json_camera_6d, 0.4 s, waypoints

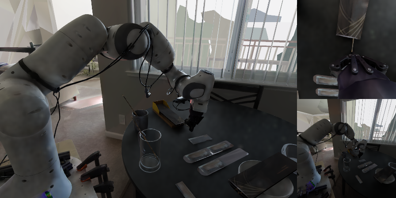R 242 170 972, -10 86 50, 83 -20 51, 0. Camera 562, 1 -92 -39
{"arm": {"position": [0.242, 0.170, 0.972], "rotation": [-0.542, -0.468, 0.698, 0.835, -0.203, 0.511], "gripper": 0.000}}

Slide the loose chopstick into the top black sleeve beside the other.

{"arm": {"position": [0.241, 0.169, 0.963], "rotation": [-0.535, -0.431, 0.727, 0.843, -0.205, 0.498], "gripper": 0.000}}
